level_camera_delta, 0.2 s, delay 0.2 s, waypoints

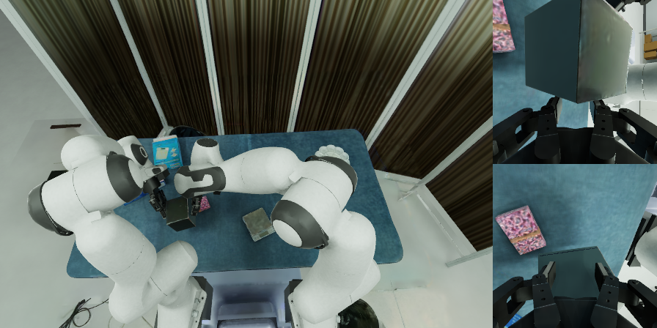R -228 969 431, -27 92 -29, 13 -26 -96, 50. L -348 987 416, 40 65 -65, 10 -74 -67, 36. Camera 1119, -1 84 55, 100 2 0

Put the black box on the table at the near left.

R400540500499495500501 L420530510499495499501
